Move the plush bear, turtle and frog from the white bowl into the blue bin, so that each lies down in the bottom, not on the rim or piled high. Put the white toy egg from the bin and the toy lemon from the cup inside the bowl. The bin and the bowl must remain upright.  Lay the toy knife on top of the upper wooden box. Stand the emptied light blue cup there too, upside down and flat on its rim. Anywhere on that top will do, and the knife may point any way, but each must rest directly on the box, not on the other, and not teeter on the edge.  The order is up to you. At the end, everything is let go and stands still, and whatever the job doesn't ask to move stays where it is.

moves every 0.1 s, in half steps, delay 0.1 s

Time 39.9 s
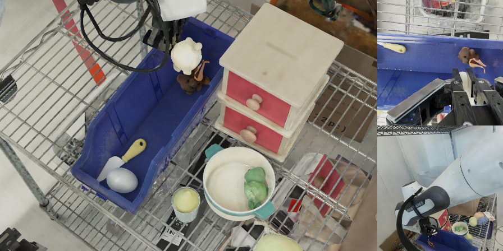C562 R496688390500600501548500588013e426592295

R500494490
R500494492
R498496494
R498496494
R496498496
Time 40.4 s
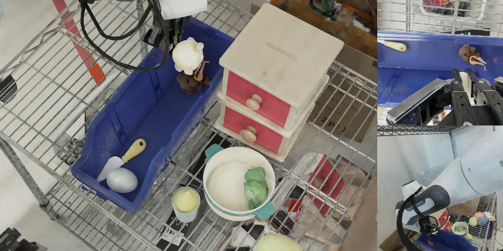C562 R496687389500600500548500588013e426592295

R496500496
R496502496
R498502496
hold
hold
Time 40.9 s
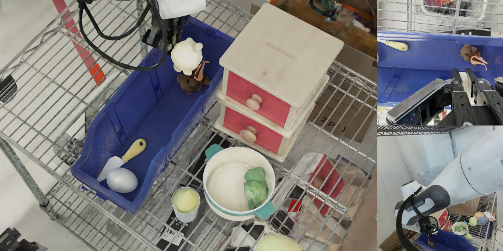C562 R496687389500600499548501588013e426592295

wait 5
R504508506
R506516510502500500490
R505552512504502504490
R507586514504504508490
R505628512503508514490
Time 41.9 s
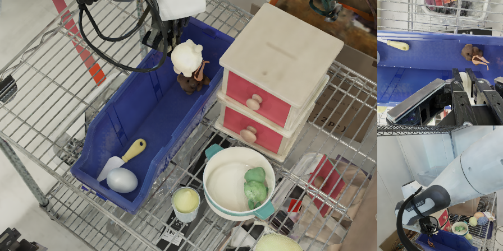C562 R496688388500600499548501587013e426593295

R505656514503512518490
R507652518503512516490
R509640522505510514490
R507612526508508510490
R503590528508506506490
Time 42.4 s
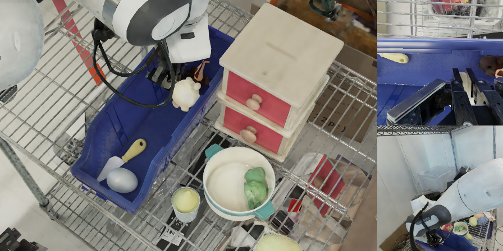C562 R495710385492600496552508585013e431604297

R499568528508504504490
R497556528508504504490
R499538526508504504490
R501526526508504504490
R503518524508502504490
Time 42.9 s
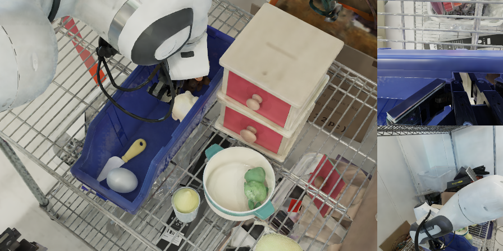C562 R495722385491599495553509584013e433612298

R503514524508502504490
R503514522508502504523
R503516520508504504523
R503514518508502504522
R503508518506502502514
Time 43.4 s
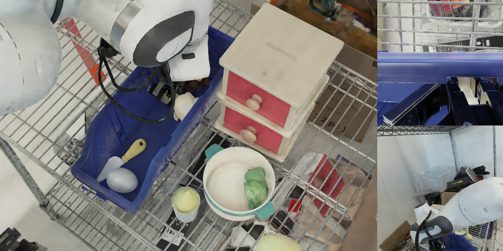C562 R495723386490599497554508584026e433614298

R501500516
R499496512
R498494506
R498496502
hold
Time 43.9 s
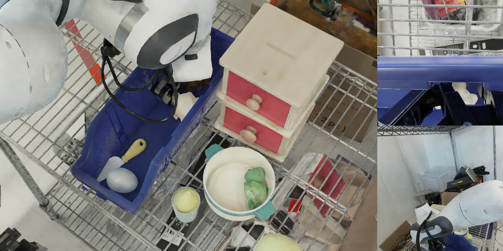C562 R495724388489599500554506584035e435617298

R498500496
R498500496
R498500496
R498500496
R498500496
R498500496
R498500496
R498500496
R498500496
R498500496
R500498496
hold
R500496498
R500496498
R500496498
R500496498
R498488492
R497480488498498500500
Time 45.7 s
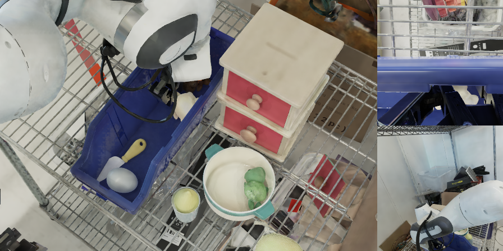C562 R495724388489599499554507584035e434616298

R495452482
R493428478
R487398471498504496500
R482378465498508494500
R470360445499492488500
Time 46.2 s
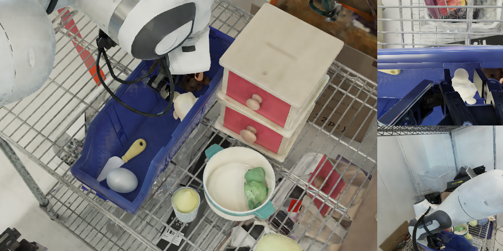C562 R495715386490600499556507583035e431607297

R463352426501474484500
R456368406501442484500
R449388390503418486500
R461416386500398490500
R475436387498386492500
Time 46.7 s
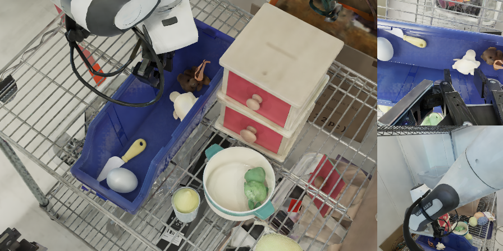C562 R491691376500600498535502594035e420581292

R513464396494378492500
R542484408492374494500
R573512423490374494500
R597530434490376494500
R614544447492382494506
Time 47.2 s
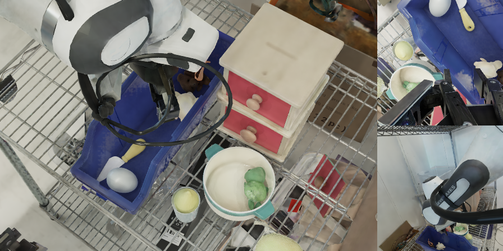C562 R495687357507600494463508593035e419568281

R620550459492386494506
R628558466492386494506
R633564472492384492500
R625560479494394492500
R617552487494404492500
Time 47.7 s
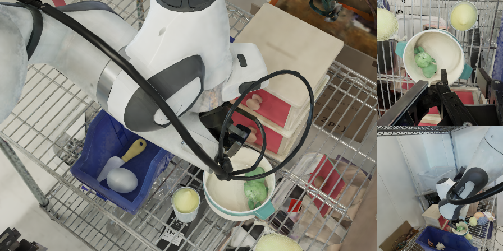C562 R515697344512599495413513547044e431570279

R594538498496428494500
R574526507498446494500
R551514518500464494500
R537506526502476494500
R529502527502484496500
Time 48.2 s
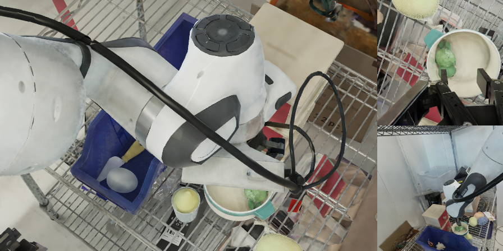C562 R526703339514599497402515514044e439575278

R529500525502488496500
R529500521502490496500
R531502519502492496500
R527502517502494496500
R519504513
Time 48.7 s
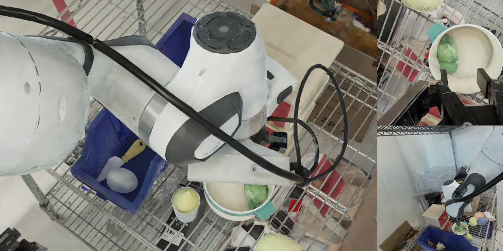C562 R527703341515599498402516509044e440576278

R512504509
R502502504
hold
R496496500
R496496498
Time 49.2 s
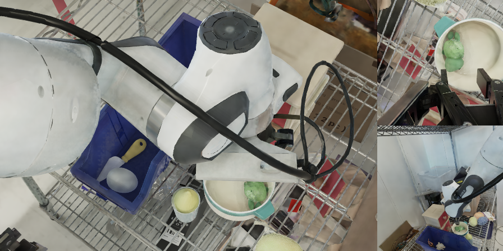C562 R530704342517599499402517508044e442578278

R496496498
R496496498
R496496498
R496496498
R496496498
R496496498
R500506498500500498500
R502514498500500494500
R510542494499500482500
R515572489497500470500
R519588485495502468500
R519594485495502470500
R519586489497502478500
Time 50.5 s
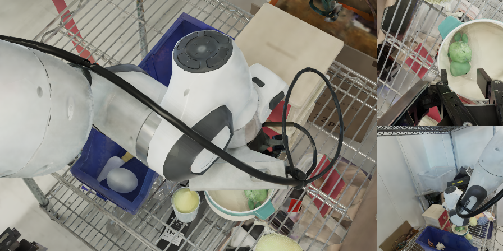C562 R531711342528596499404528506044e440581282

R522576491497504486500
R524564493498504492500
R528556499498504496500
R526540501
R520532501500504500500
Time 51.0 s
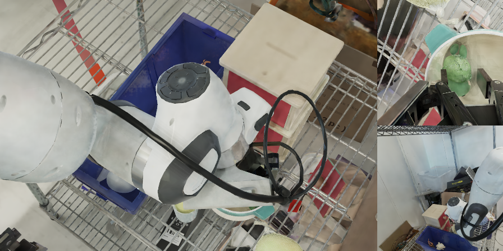C562 R532724340534594498406534505044e440589287

R514520499
R508510496
R506504498
R506502500
R506502500
R506502500
R506502500502504500460
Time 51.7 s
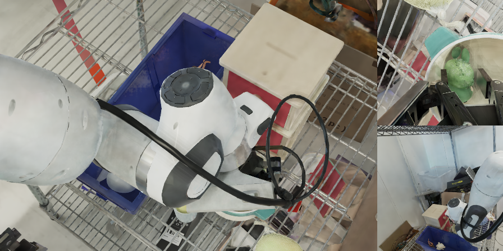C562 R533726339534594497406534505044e440591288

R506502500502504500460
R506502500502504500460
R504502502502504500469
R500504502502502500471
R498504502500500500471
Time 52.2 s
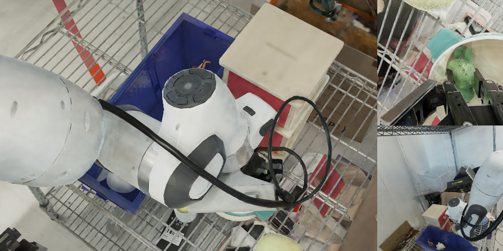C562 R534726339534594497406534507029e441591288

R498504502500500500471
hold
hold
hold
hold
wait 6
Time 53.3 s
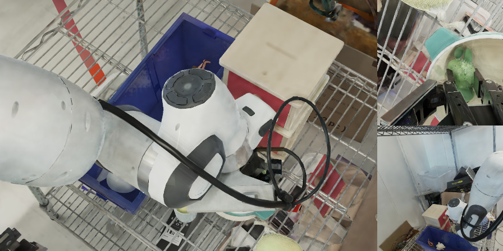C562 R533726339534594497406534507028e441591288

R494490496
R486480491500502500490
R475458487
R461438482498500502490
R451406478497494512490
R445380474495488522490
R437350477496500536490
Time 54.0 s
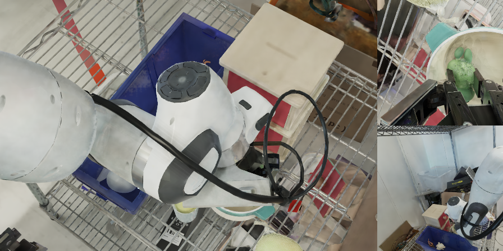C562 R531721340533594498406533507028e439587286

R429330483498512546490
R420334501506542542490
R415352520510568536490
R406386540513594525490
R400416554511612517490
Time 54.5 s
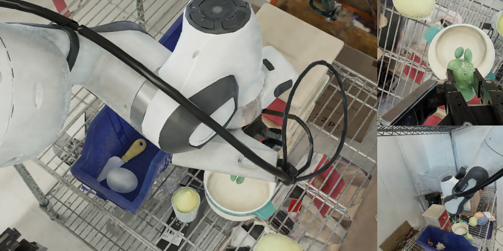C562 R524694341514599497406514530028e436571276

R391442561510622510490
R387456567508628508490
R389468569508628508490
R395474569506626508490
R411486574506624510490
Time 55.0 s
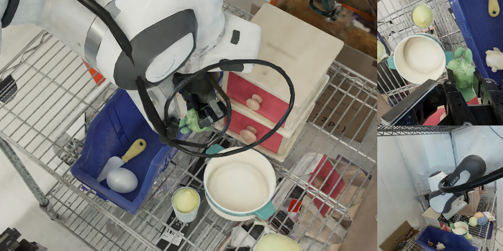C562 R506685356507600498453506588028e427568279

R426498579506622510490
R446512580506614508490
R459524578504604508490
R471524561502580508490
R478520545500560508490
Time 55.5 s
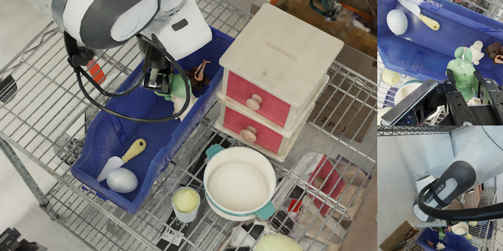C562 R494685371503600501524499597028e421572285

R485510525498536506490
R489500512498520506490
R490494504498510506490
R488492499498504506490
R486492497498502506490
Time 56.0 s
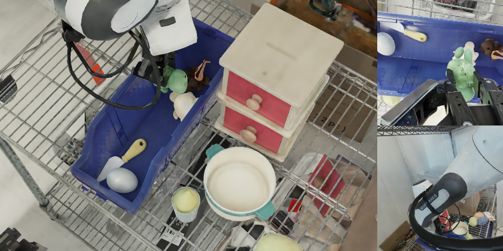C562 R493688376503600501543498590028e420577289

R484494497498502508490
R486496497498502506490
R490498500
R496500500
hold
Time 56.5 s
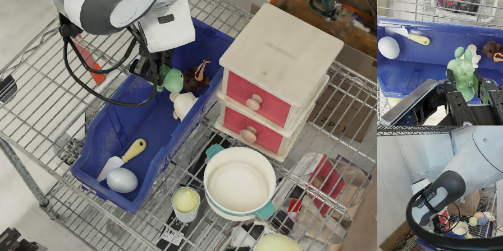C562 R491687375500600500544500590028e420577289

hold
hold
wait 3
R502506502
R504514506
R508540508496498500490
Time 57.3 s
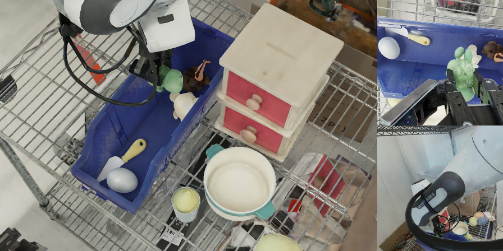C562 R491687375500600499544501590028e420578290

R512564511492498500490
R512590511486498499490
R512606511484498501490
R510614508482500501490
R506616506482500501490
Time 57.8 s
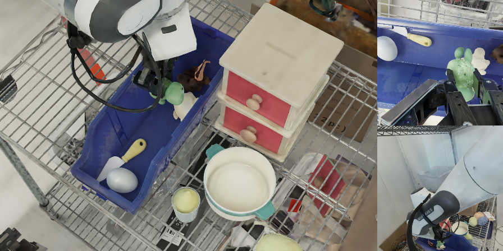C562 R492699375500600492542507590028e421587294

R504608504486502501490
R502598504490502502490
R502580502
R500566500
R500550498
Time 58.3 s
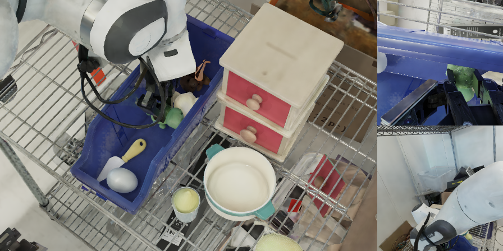C562 R491718374500599483542516590027e424601299

R502540500
R504524504506504500490
R504514510506504500490
R503508512506502500490
R503504512506502500490
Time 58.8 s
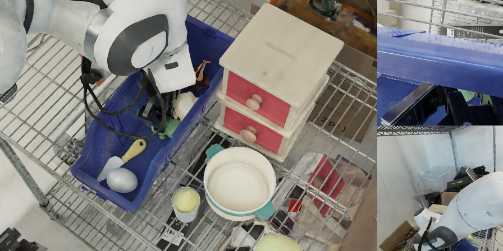C562 R491724372499598481542518589027e425605300

R501504512506502500522
R502506510506502500522
R504504508506502500522
R504502504504502500514
R502500500502502498505
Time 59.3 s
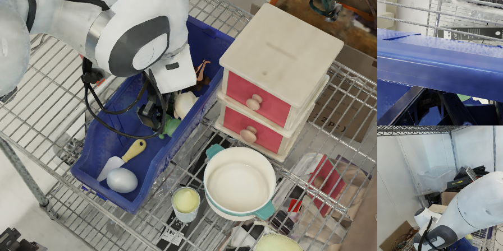C562 R491725373499599484542515589046e426605300

hold
R496496498
R496496496
R496496494
R498496494
